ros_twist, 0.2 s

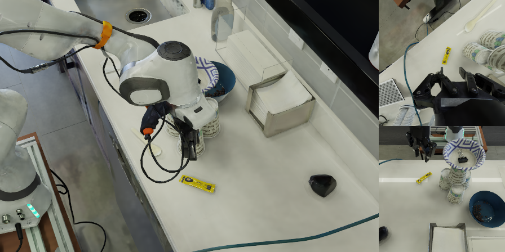R 459 -200 165, 11 -10 -99, 55 84 -2, 50. Camera 112 -854 1158, 29 57 -77, 90 -44 2

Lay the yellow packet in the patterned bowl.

twist: {linear: {x: -0.004, y: -0.006, z: -0.117}, angular: {x: -0.03, y: -0.05, z: -0.34}}
gripper: {position: 0.050}
